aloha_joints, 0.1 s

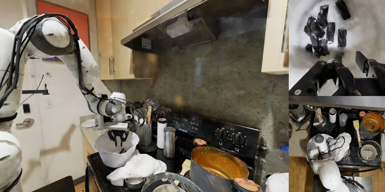R joints 18 11 4 -136 3 147 -28, 466 195 88, -1 0 -100, -73 68 0, 27. Camera 134 -459 502, 64 76 -13, 76 -65 -1
[0.313, 0.196, 0.073, -2.375, 0.048, 2.558, -0.493, 0.34]

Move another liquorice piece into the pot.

[0.314, 0.267, 0.069, -2.390, 0.047, 2.647, -0.479, 0.34]
